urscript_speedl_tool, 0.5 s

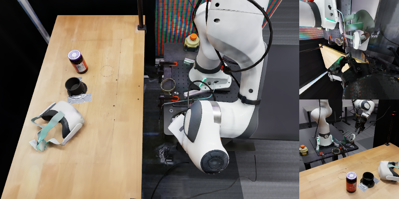R 119 749 269, -10 81 58, 1 58 -81, 46. Camera 904, -1 89 45, 100 1 0

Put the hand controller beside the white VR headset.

speedl(in_tool([0.023, 0.004, -0.003, -0.02, 0.05, 0.02]), a=5)
rq_move(125)
